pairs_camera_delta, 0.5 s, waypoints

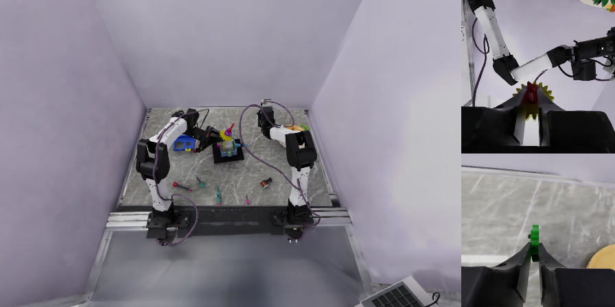R 199 -214 1126, 1 -55 83, 100 -7 -5, 11. L -37 -70 862, 89 38 25, 12 -72 69, 13. Camera 937, 2 -53 -85

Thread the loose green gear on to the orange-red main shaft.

R: position x=-31 y=-11 z=-88 rotation rx=+11.4 ry=-1.5 rz=-16.0 grip=-11 | L: position x=+0 y=+0 z=+0 rotation rx=+0.3 ry=+0.0 rz=+0.3 grip=-13
